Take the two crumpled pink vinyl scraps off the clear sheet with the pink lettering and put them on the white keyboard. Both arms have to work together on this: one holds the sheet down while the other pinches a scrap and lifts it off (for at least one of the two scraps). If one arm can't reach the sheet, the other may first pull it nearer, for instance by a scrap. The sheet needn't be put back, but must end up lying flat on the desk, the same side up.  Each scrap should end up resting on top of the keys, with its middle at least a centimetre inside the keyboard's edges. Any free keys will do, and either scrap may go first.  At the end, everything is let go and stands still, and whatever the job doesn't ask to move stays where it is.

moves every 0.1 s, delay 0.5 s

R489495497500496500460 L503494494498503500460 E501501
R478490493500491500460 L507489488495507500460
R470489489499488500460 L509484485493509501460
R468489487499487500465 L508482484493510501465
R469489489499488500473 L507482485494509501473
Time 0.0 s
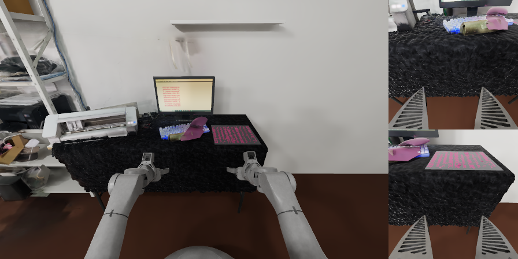C530 R562661413502562578600498499119e549603265 L447660413500562579600502499119e433603266 E500530

R470489488499488500493 L506483485494509501494
R468488488499487500500 L509482484493510501500
R469486490500488500500 L507482485493510502500
R469485492500488499500 L505481485493509502500
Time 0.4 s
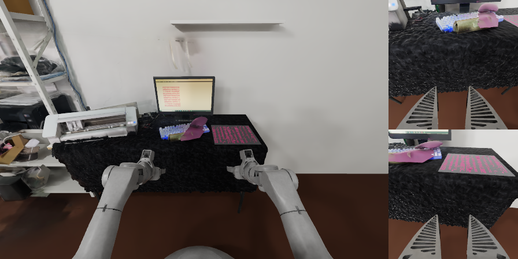C530 R551656411490562578599498514047e553603264 L450655408508568573599501487046e428601269 E500530

R467484491500487500500 L499482484491507504500
R469484492500487500500 L496481481489507505500e435430534
R470484491500488500500 L494478477487506507500e442422542
R468483491500487500500 L491475475485505509500e453417547
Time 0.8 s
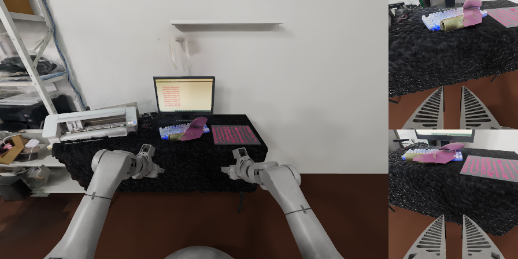C530 R539652406477563574595498530039e559604264 L455648401519574565596499473039e417595274 E500530

R469484491500487500500 L489472476484504509500e465418548
R470484492500488499500 L486470478483503510500e476419550
R468483491500488499500 L485467480484502510500e487422549
R469482492500488500500 L485466485486502510500e495429544
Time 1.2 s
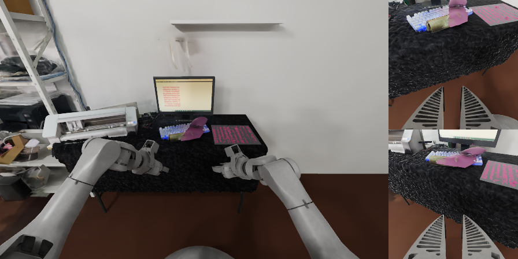C530 R527647403466563570589498545039e563603266 L460645398523577559594498466039e405584280 E500530

R473484494500489500500 L487467492488501508500e501438538
R478487495500490500500 L490469501493501506500e503446529
R481489495500492500500 L495475506497501504500
R485490497501494500500 L499482503498500503500
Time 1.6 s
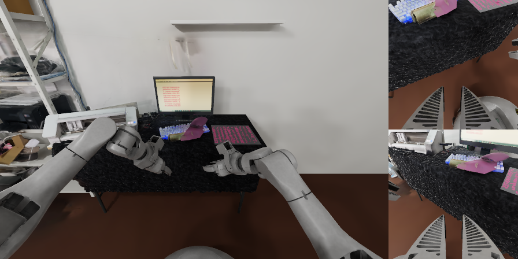C530 R514642399455564562580498560039e568602270 L464642389522587544591498459039e397566293 E500530

R486492497501495500500 L501488500497500502500e504473511
R491495498500496500500 L500489504
R492495498500497500500 L501490504500500500500
R492495499500497500500 L502495498498501501500
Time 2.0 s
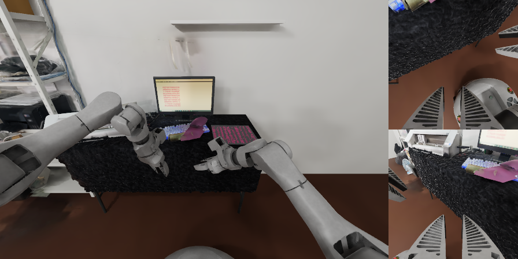C530 R503637396446564555571499571039e570599276 L462634382515595528589500455039e397545306 E500530

R491495498500497501500 L501496498e503479506
R493495498 L502495500499501501500e502477505
R493496498500498500500 L500490505
R492496498500497500500e505497505 L501492503500500500500
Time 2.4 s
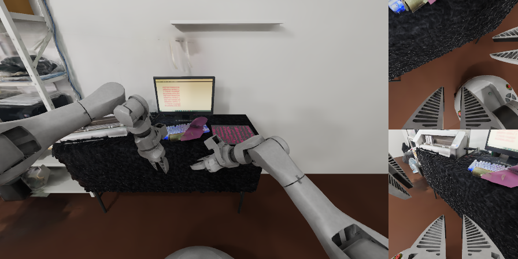C530 R499635396443564552566498575039e571598279 L462630382512596525589500455039e399535310 E500530

R494497498 L502496498498500500500e504484505
R498497501 L501498498e504482504
R497498500 L501492505
R498498499 L500495505
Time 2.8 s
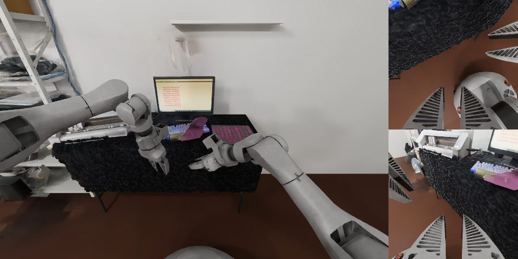C530 R497633395442564550564498577039e572597280 L463629380511597522588500453039e400530312 E500530

R498498499
R498499499
hold
hold
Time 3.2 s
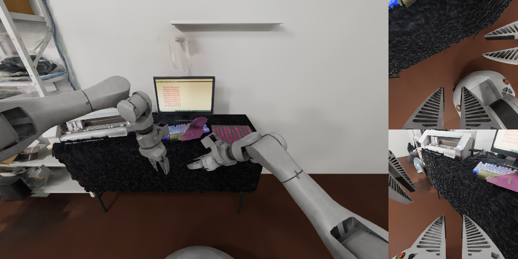C530 R495633395441564549563499578039e572596281 L463628380511597520588499453039e401526313 E500530

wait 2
B504497499
B508494498
B512491497
B515488496
B516487496
B517486495
B517486495
B517486495
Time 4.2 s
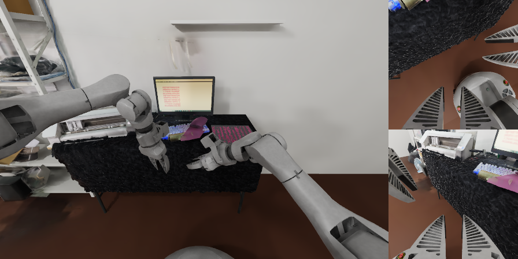C530 R495633395441564549563499578039e573596282 L463628381511597520588500453039e401525314 E500530

B518486495
B518486495
B518487495
B518487496
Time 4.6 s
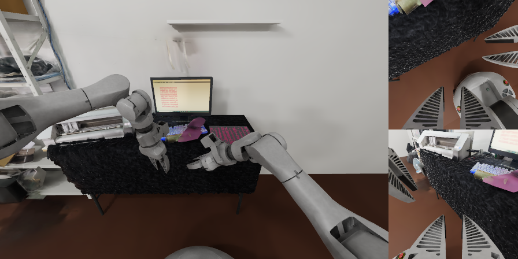C530 R500631392439564547560499580039e581595282 L468626378511597521590500456039e408523308 E500530

B517487496
B517486495
B517486495
B517486495
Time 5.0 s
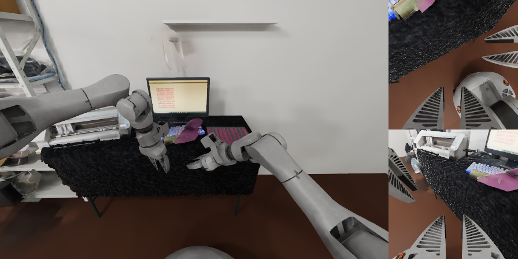C530 R498634394440564548562499579039e576597281 L466629379511597521589500454039e404526311 E500530

B518486495
B518486495
B518486495
B518486495
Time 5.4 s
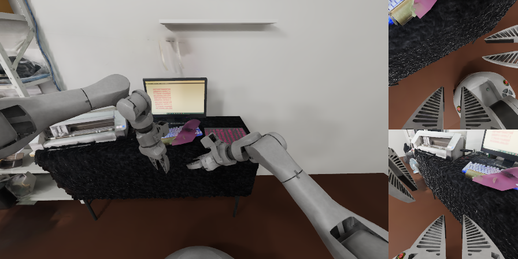C530 R498630391440564548562499579039e577594279 L466625377511597521589500454039e405522309 E500530

B518486495
B517486496
B517486496
B517486495
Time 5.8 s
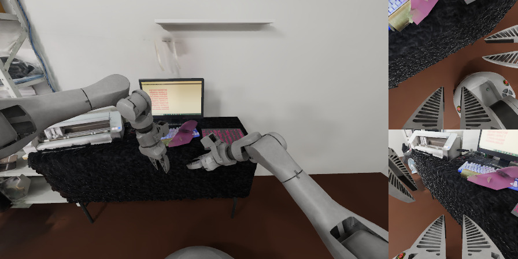C530 R498630394440564548561499579039e577594283 L466625380511597521589500455039e405522311 E500530

B518487495
B518487495
B518487495
B518486495
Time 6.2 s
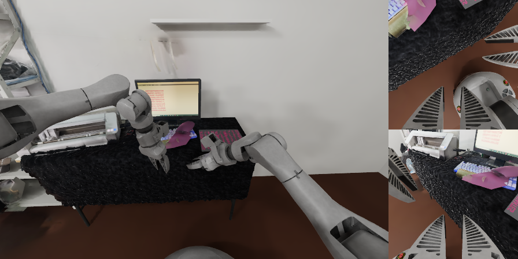C530 R498633393440564548561499579039e577596281 L466628379511597521589500455039e405525310 E500530

B518486495
B517486495
B517486496
B517486496
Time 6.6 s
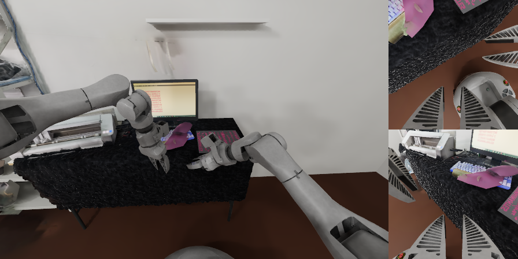C530 R495633393440564548561499579039e574596281 L463628379511597521589500455039e402525310 E500530

B518486495
B518486495
B518486495
B518486495
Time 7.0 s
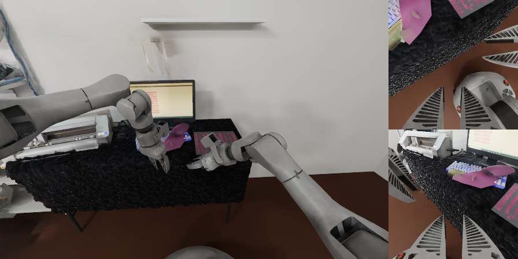C530 R498633394440564548561499579039e577597282 L466628380511597521589500455039e405525312 E500530

B518487495
B517487495
B517487495
B517486495
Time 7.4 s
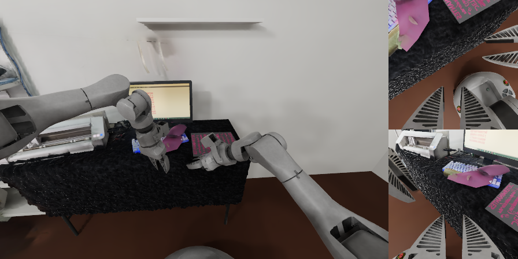C531 R497634390440564548561499579039e577597278 L466629376511597521589500455039e404526308 E500530

B518486495
B518486495
B518486495
B518486495
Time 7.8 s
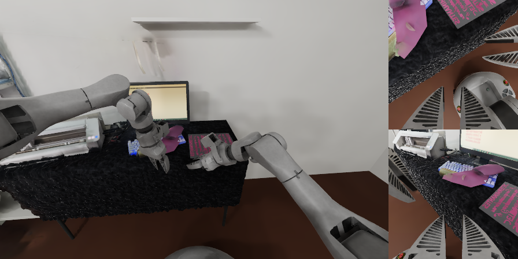C531 R497634390440564548562499578039e575598277 L465629376511597521589500454039e404527308 E500530

B518486495
B518486495
B518486496
B518487496
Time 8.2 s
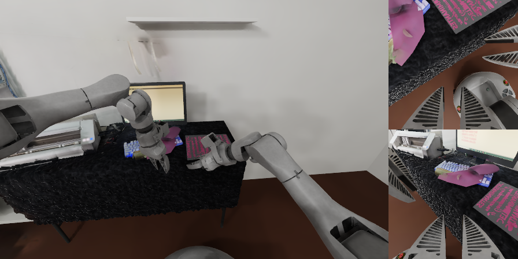C530 R502635392440564548561499579039e582599281 L470630378511597521589500455039e410528309 E500530

B517487496
B517487495
B517486495
B517486495
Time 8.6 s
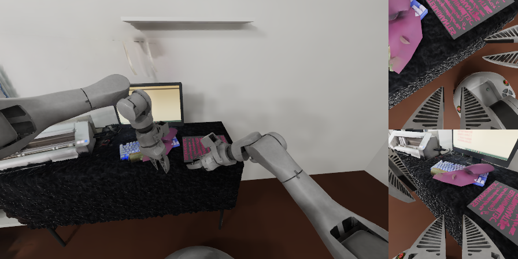C531 R496636393440564548561499579039e576600281 L465631378511597521589500455039e404528310 E500530

B518486495
B518486495
B518486495
B518486495
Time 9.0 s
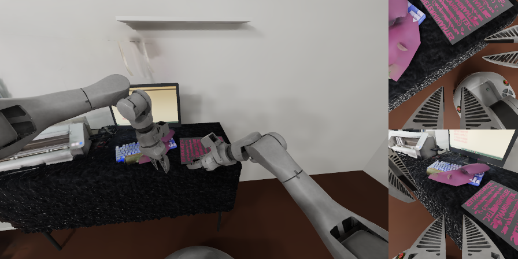C531 R499632394440564548562499579039e577596281 L467627380511597521589500454039e405525312 E500530

B518487495
B518487495
B518487495
B518486495
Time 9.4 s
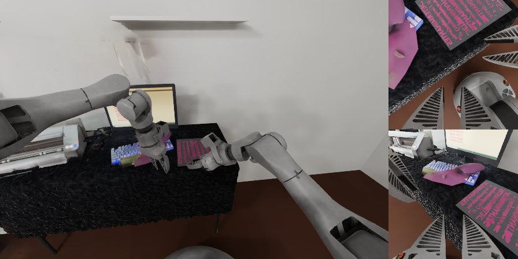C530 R497632394440564548561499579039e577596282 L466627380511597521589500455039e405524311 E500530

B518486496
B517486495
B517486495
B517486495
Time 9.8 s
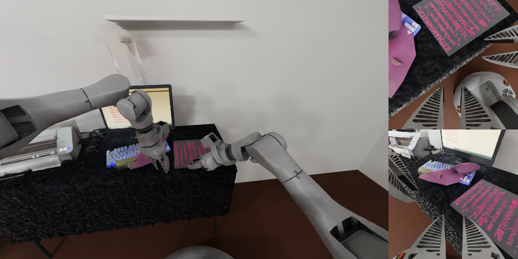C531 R501635391439564547561499579039e581599280 L470630376511597521589500455039e409528307 E500530

B518487495
B518487495
B518487496
B518486496
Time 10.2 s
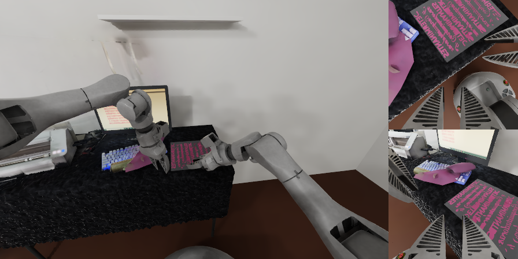C530 R497631397440564549562499578039e575594284 L465626383511597521589500454039e403523315 E500530

B518486495
B518486495
B518486495
B518486495
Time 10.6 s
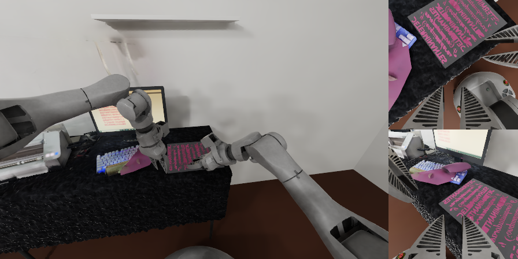C530 R496632391440564548561499579039e575596280 L464627377511597521589500455039e403524309 E500530

B518487495
B518487495
B517487495
B517487495
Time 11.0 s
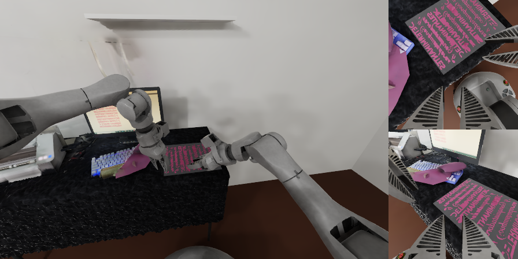C530 R497630389440564548562499579039e575594277 L465625375511597521589500454039e403522307 E500530

B517486496
B518486496
B518486495
B518486495
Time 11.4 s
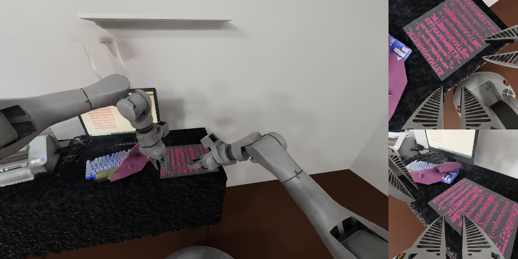C530 R499630394440564548562499579039e577594282 L467625380511597521589500454039e405523312 E500530

B518486495
B518487495
B518487495
B518487495
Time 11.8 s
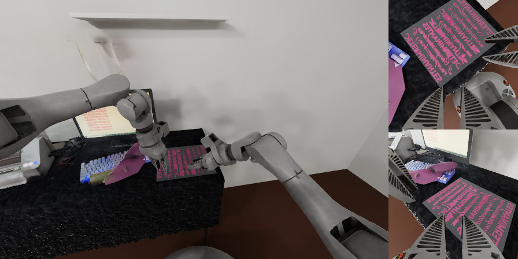C531 R497634392440564548561499579039e577598281 L466629378511597521589500455039e405527309 E500530

B518486495
B518486495
B518486496
B518486496
